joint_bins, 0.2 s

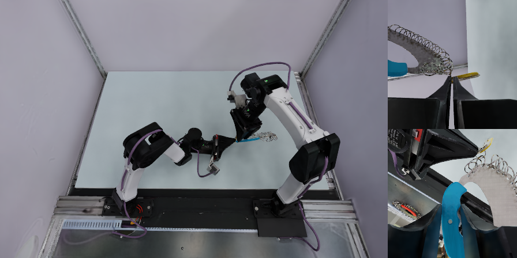R joints 22 97 95 -85 -20 -3, 231 -150 203, -9 33 -94, 43 -84 -33, 27. L joints -49 121 46 66 43 102, 259 -128 104, -4 -99 -11, 12 10 -99, 2. Camera -171 14 939, 51 2 -86, 2 -100 -2

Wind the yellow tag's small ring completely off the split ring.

128 128 128 128 129 126 0 128 128 127 129 128 128 0
